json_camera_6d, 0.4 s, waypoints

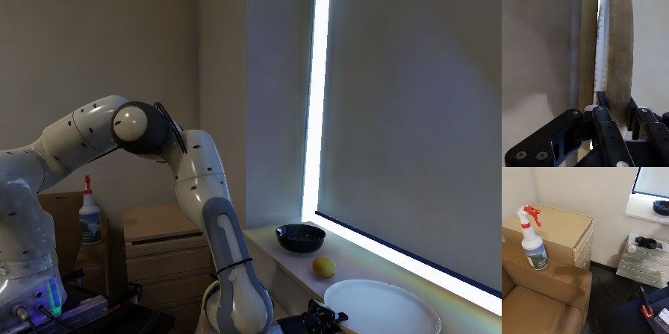R 209 359 708, 91 -4 41, 2 -99 -13, 21. Camera 516, 0 -99 -14
{"arm": {"position": [0.209, 0.359, 0.708], "rotation": [-0.408, -0.132, 0.904, 0.022, -0.991, -0.135], "gripper": 0.021}}

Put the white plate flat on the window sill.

{"arm": {"position": [0.211, 0.367, 0.709], "rotation": [-0.401, -0.131, 0.906, 0.008, -0.990, -0.140], "gripper": 0.048}}
